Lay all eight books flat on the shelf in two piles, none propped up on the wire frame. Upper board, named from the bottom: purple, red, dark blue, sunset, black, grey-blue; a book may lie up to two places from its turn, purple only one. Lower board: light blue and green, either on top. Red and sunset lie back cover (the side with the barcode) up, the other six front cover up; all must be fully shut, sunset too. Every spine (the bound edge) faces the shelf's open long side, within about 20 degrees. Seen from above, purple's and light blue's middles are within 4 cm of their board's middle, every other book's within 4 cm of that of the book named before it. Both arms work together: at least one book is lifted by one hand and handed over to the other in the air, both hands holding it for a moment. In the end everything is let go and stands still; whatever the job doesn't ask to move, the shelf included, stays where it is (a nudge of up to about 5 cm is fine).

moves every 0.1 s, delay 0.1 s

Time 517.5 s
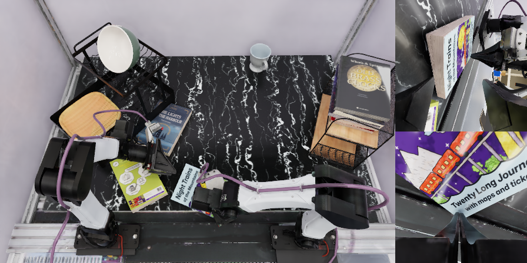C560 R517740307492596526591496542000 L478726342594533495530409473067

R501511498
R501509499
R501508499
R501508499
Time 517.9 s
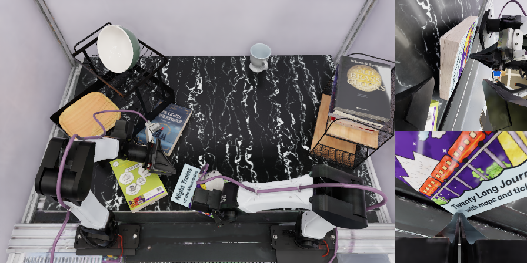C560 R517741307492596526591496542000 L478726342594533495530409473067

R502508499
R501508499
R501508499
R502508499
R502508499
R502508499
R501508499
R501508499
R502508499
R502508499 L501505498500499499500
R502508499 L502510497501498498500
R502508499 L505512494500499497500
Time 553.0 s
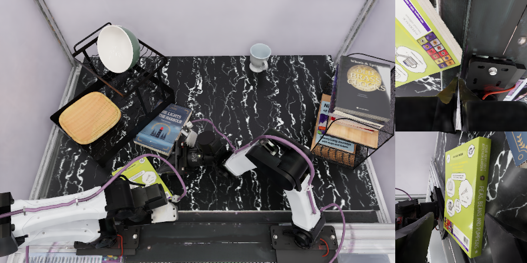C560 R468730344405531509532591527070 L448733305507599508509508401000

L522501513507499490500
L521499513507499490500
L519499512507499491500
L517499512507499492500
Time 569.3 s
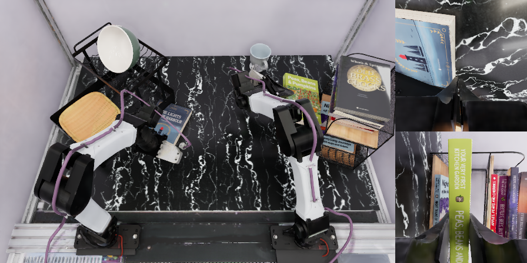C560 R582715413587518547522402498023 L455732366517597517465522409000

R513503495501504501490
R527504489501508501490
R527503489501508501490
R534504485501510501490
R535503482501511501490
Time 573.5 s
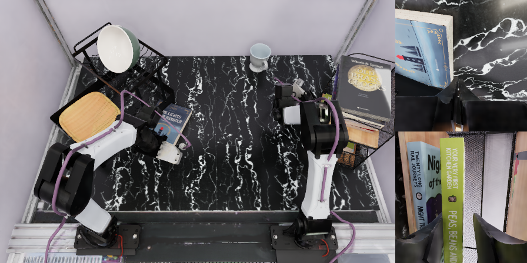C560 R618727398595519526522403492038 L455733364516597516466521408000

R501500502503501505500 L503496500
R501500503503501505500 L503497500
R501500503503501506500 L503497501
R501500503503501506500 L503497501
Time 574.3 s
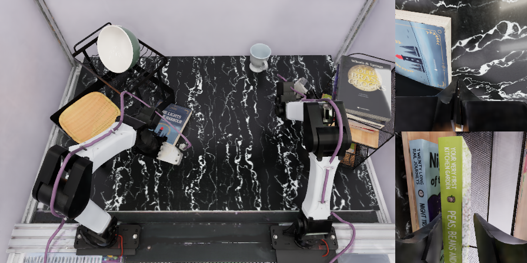C560 R618728397592528526532406488039 L456732364517597517467522408000

R501501503505501509500
R501501503505501510500
R501501503504501510500
R501501503504501510500
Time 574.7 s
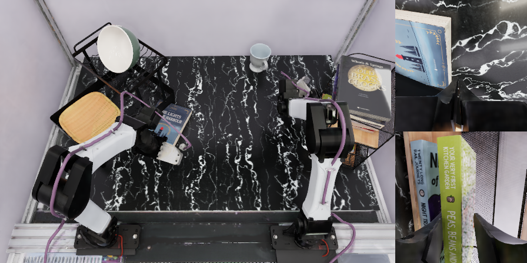C560 R618728397590535526540410484039 L456732364517597517467522408000

R497501504504502509500
R493500506504502509500
R483500510503501506500
R477500512502501504500
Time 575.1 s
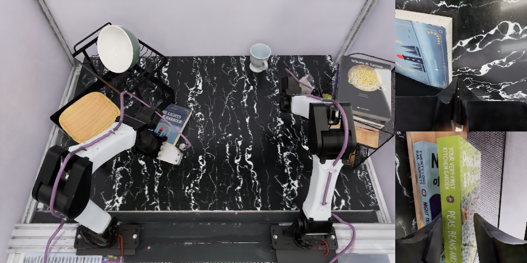C560 R618728397587541526547414481039 L456732364517597517467522408000

R478502510
R476505509
R479511505496500500500
R483514502495501499500
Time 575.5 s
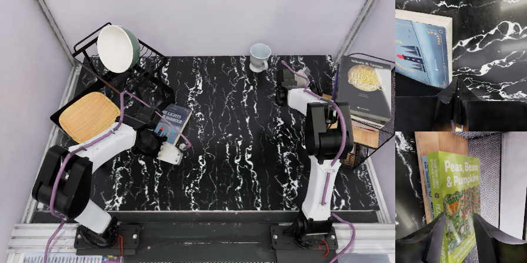C560 R612724401586543529550417475039 L456732364517597517467522408000

R486518500493501498500
R487520498492501498500
R489519498492501497500
R489517499493501497500
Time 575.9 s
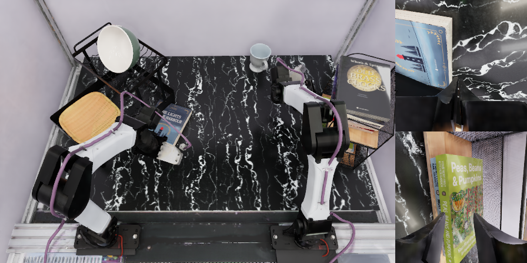C560 R608723403585544529551418474039 L456732364517597517467522408000

R489516499493501497500
R491516499493500496500
R494516498493500496500
R497517496493501496500
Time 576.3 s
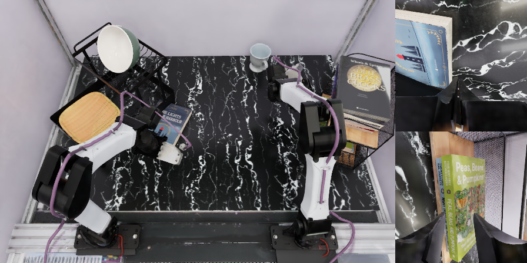C560 R605723404585545529552418474039 L456732364517597517467522408000

R498517496494501496500
R498517497494501496500
R498517498494500496500
R498516498494500496500
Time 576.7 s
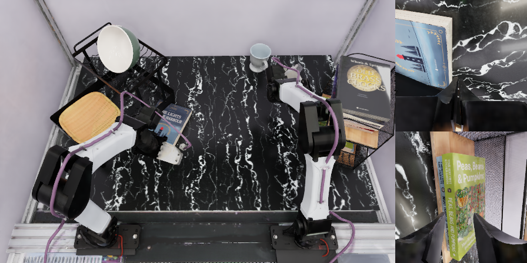C560 R605724404585545528551418475039 L456732364517597517467522408000

R499511498496500497500
R500503499
R501498501
R501497501
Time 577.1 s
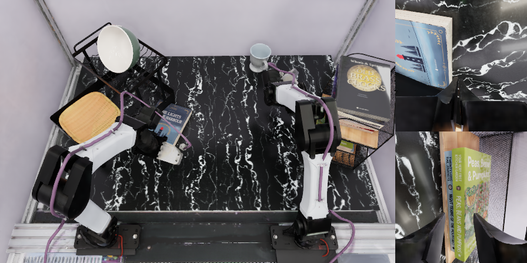C560 R604728403586543526549415480039 L456732364517597517467522408000

R500498501
hold
hold
R485499504501499505500
R471498507502497509500
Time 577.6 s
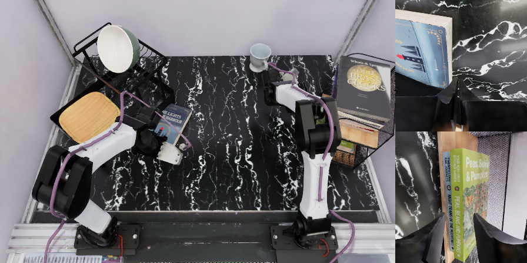C560 R604727403587543526548415479039 L456732364517597517467522408000

R469499508501497510500
R461508505500495516495
R459516500498493522495
R455520499498493527491
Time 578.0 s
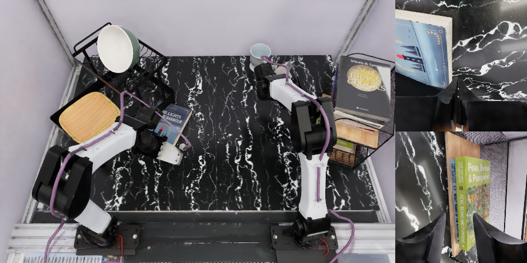C560 R595723407583547531554420476036 L456732364517597517467522408000

R449517501499492529494
R458509502500494524500
R455504503502494525494
R453501502502494525494
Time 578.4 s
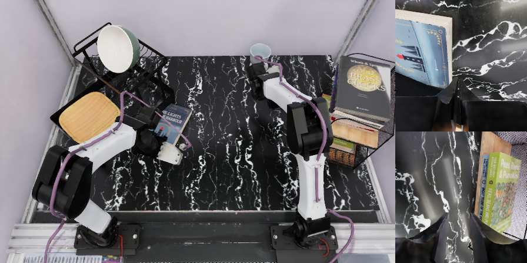C560 R584728408570562535570431480028 L456732364517597517467522408000

R457499502502495524495
R451495503502495525494
R447493503502495526494
R451493502502496525500
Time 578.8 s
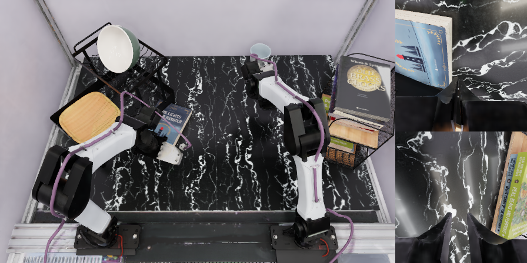C560 R575730408559571538580443482022 L456732364517597517467522408000

R448496501501496526495
R446498499500496527495
R451498499500496525500
R447500500499495526500
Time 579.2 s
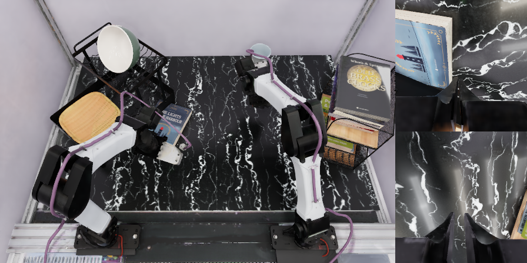C560 R561730410542580542591461483013 L456732364517597517467522408000

R445502499498495527500
R450501500499496524500
R447503500498496525495
R444507500497495526495
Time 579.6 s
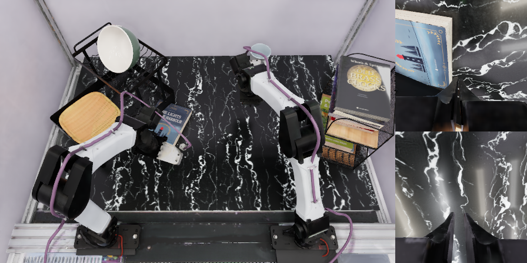C560 R549729411526586544597479485012 L456732364517597517467522408000

R449507501497495524500
R446509502497495525495
R443509503497495527500
R448508505497495525500
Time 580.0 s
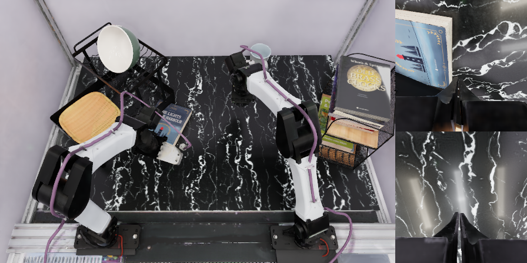C560 R537730412509590544599496487001 L456732364517597517467522408000

R444504507498495526500
R442501508498495527500
R445500507498495525500
R442498507498494526500
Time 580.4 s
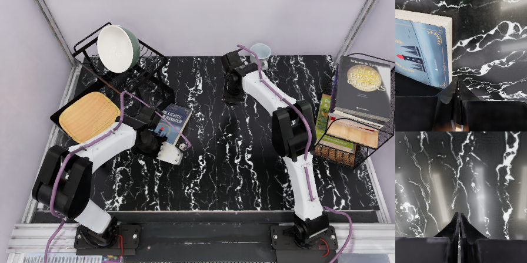C560 R525731414492590543598514488000 L456732364517597517467522408000

R441497508498494527500
R444496507499494526500
R443494508498494526500
R441492507498494527500
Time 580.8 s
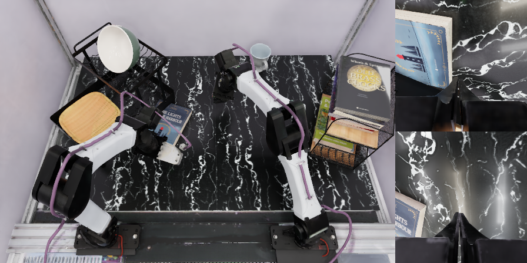C560 R513731417476587543594531489000 L456732364517597517467522408000

R443490508499494526500
R442491506498493527500
R441491504497492527500
R447491505497492525500
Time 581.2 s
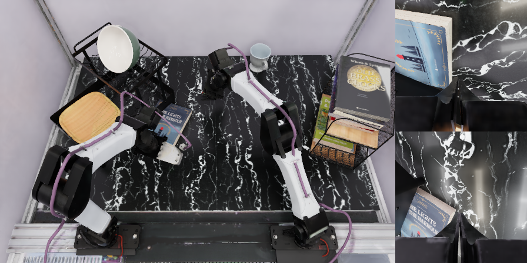C560 R500730420460581542587548490000 L456732364517597517467522408000

R450499501495492525500
R455505497494491523500
R464505496495491520500
R473501495497492515500
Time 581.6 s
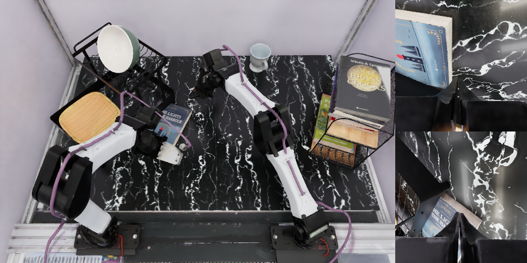C560 R489731423446575539578562490000 L456732364517597517467522408000

R480494494499493512500
R484487496501493510500
R486488496501493509500
R487489495501493508500
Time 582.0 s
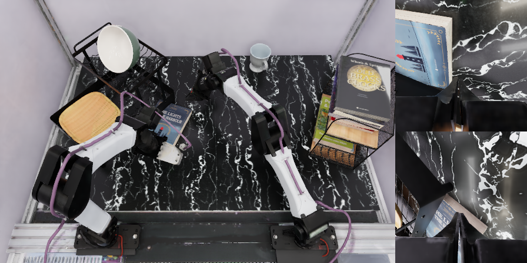C560 R486734423442573537575565488000 L456732364517597517467522408000

R487489495501493508500
R489498495499493507500 L501508500
R491506495498494506500 L501514501
R494513496497495505500 L501517502
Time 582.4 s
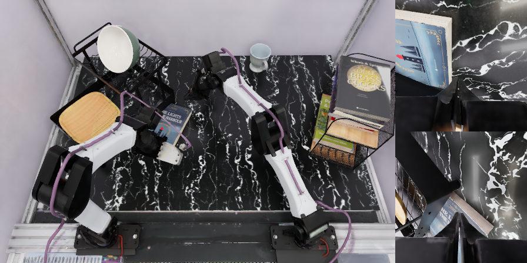C560 R484732423437570535572569491000 L455733364517597517467522408000

R497519495496496503500 L502516504
R499520495496497502500 L503512506
R500518496496497502500 L503510507
R501513496497498502500 L503507506
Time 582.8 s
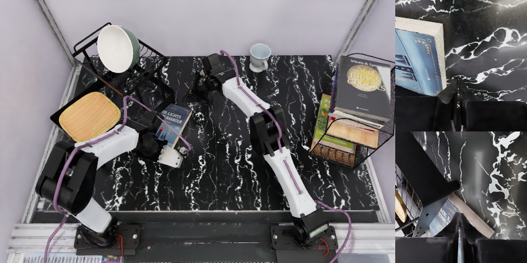C560 R483735422435569532570571492000 L455738363516597516467520408000

R502514496496498501500 L503507505
R502515497496498501500 L503507505
R503518496496498501500 L502509504
R503517496496498501500 L502508504
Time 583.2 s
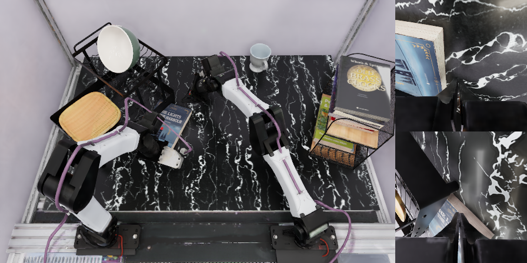C560 R482737422434568531570571492000 L455740364516597516467521408000

R504512497497498501500 L502505504
R504509497497499501500 L502502504
R504509497497499500500 L502501504
R505510498497499500500 L501501503
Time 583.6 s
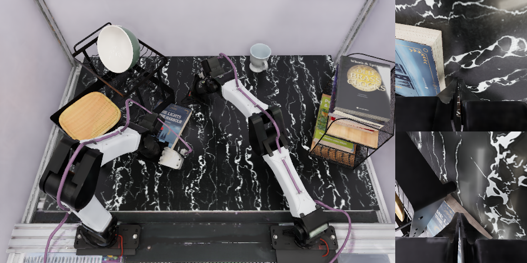C560 R482738421433568530569572492000 L456742364517597516467521408000

R505510497497499500500 L501501502
R505509497497499500500
R503507497
R503505498
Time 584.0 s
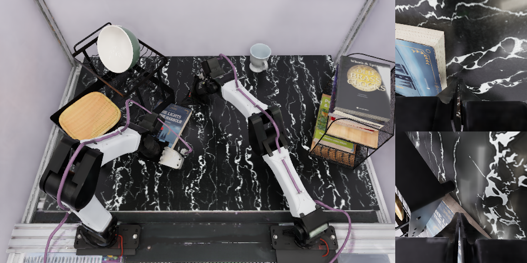C560 R482739421432568528569572492000 L456742364517597517467522408000

R504506499
R504505499
R503503499
R502502499
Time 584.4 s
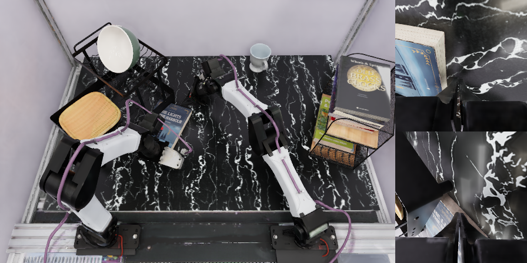C560 R482740421432568528568572491000 L456742364517597517467522408000

R501502498
hold
hold
R499498500
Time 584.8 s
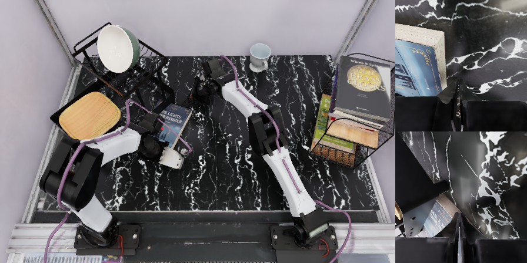C560 R483741420432569527569572491000 L456742364517597517467522408000

R499496501
R499497501
R499496502
R499496502
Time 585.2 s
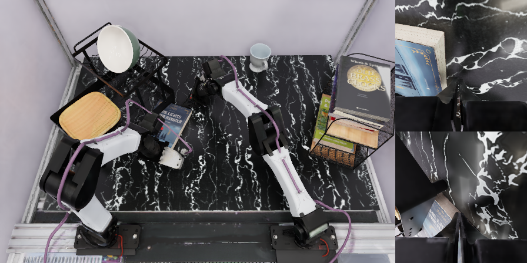C560 R483741420433569526569571490000 L456742364517597517467522408000

R498497500 L501499504
R497497498 L502499507499501500500
R496498496501501500500 L503499511
R496498495 L505495515
R496492498502502501500 L506491516502502499500
R496491497502502501500 L506491515502502499500
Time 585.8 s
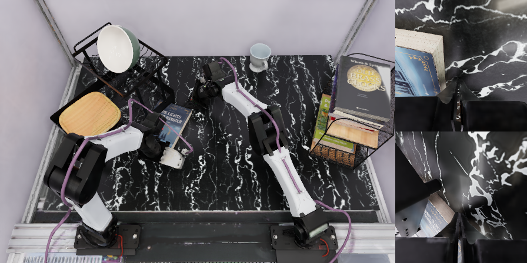C560 R483743419432569526569571490000 L456744365516598515466520408000

R495491495502503500500 L505491515502502499500
R495492494 L505492515
R494492492 L505492516502501499500
R493493490 L504492516
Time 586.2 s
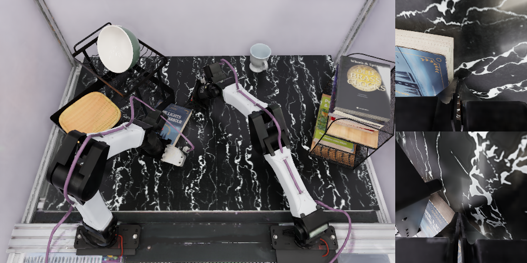C560 R483743419432568528568573490000 L457743368516598515465520408000

R493493489 L504492516
R493493489 L503491514502501498500
R493493489 L503491513503501498500
R493493489 L503491513504501498500
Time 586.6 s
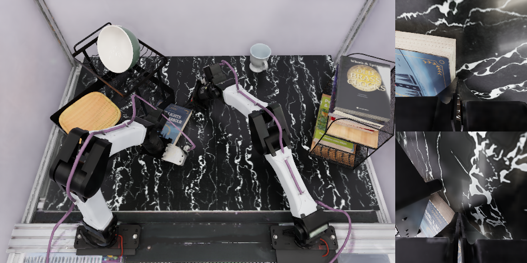C560 R483743419432567529568573490000 L458744368515598513464518408000

R493493489 L503491513504501497500
R493493489 L503491513504500497500
R493494490 L503491513504500497500
R493494491 L505491513504500497500
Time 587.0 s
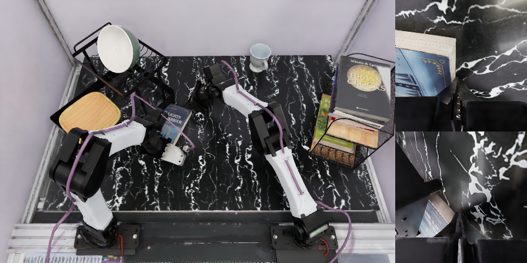C560 R483743419433568530569572489000 L457744368515598513464518408000

R493494492 L507492512504501497500
R493494492 L508493512505501497500
R493495493498498502500 L508494512505501497500
R493496492498498502500 L508494512505501497500
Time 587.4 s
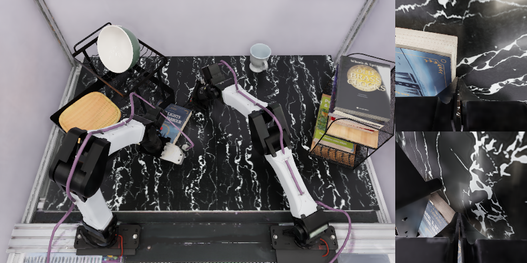C560 R483743418435569532570571489000 L456743368514598512465516408000

R494496493498498502500 L508495512505501497500
R494496493499498502500 L508495511505501497500
R494497493499497502500 L508495511505501497500
R494497494499497502500 L508495511505501497500
